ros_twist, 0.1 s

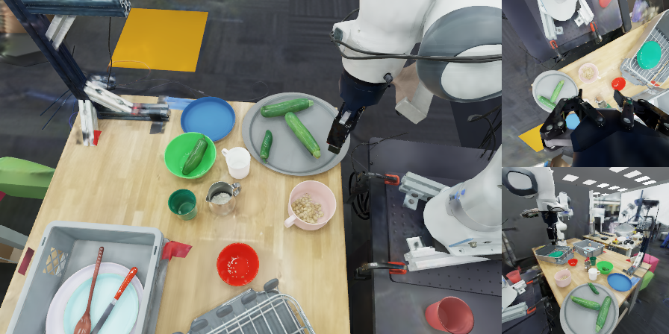R 351 -33 377, 0 15 -99, 41 90 13, 75. Camera 480 323 909, 6 -45 -89, -99 -14 0

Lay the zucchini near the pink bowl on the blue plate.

twist: {linear: {x: 0.015, y: -0.096, z: -0.105}, angular: {x: -0.05, y: 0.01, z: -0.22}}
gripper: {position: 0.070}
